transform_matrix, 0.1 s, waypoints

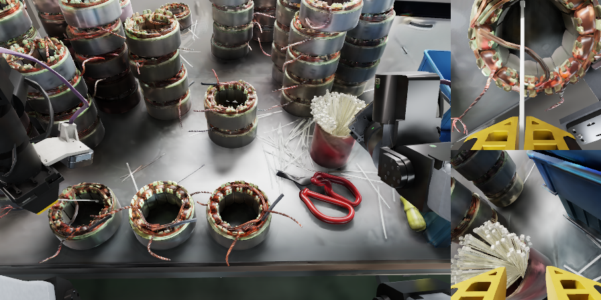R 312 -265 154, 82 -30 -49, -54 -69 -48, 26. L 187 304 112, -5 6 -100, -62 -78 -1, 1. Camera -93 -2 539, 67 1 -74, -1 -100 -2
right matrix: 0.195 -0.538 0.820 0.312 -0.657 -0.693 -0.298 -0.265 0.728 -0.480 -0.489 0.154; gripper: 0.026
left matrix: 0.781 -0.623 -0.053 0.187 -0.620 -0.782 0.061 0.304 -0.079 -0.015 -0.997 0.112; gripper: 0.001

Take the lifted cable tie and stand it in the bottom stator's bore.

right matrix: 0.191 -0.543 0.818 0.312 -0.655 -0.691 -0.306 -0.265 0.731 -0.477 -0.487 0.154
left matrix: 0.784 -0.613 -0.102 0.179 -0.609 -0.790 0.071 0.305 -0.124 0.007 -0.992 0.108; gripper: 0.000
